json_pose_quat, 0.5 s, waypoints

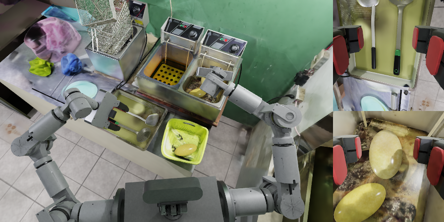R 733 -303 269, 58 -17 -80, -28 -96 0, 106. L 515 270 190, 21 -20 -96, -82 50 -29, 106. Camera -14 12 1239, 47 -2 -88, -7 -100 -2
{"right": {"position": [0.733, -0.303, 0.269], "rotation": [0.045, 0.938, -0.135, 0.317], "gripper": 0.106}, "left": {"position": [0.515, 0.270, 0.190], "rotation": [0.047, -0.478, 0.866, -0.139], "gripper": 0.106}}

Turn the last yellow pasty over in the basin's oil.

{"right": {"position": [0.728, -0.295, 0.213], "rotation": [0.044, 0.944, -0.126, 0.301]}}
